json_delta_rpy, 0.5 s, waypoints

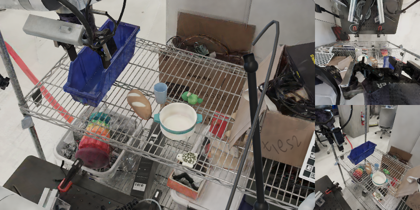R 414 87 435, 6 -9 -99, -6 99 -9, 88. Camera -176 -396 1079, 61 32 -73, 45 -89 -1

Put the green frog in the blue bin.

{"arm": {"position": {"x": 37.7, "y": -13.7, "z": -59.8}, "rotation": {"roll": -0.9, "pitch": 0.1, "yaw": 12.1}, "grip": 0.97}}
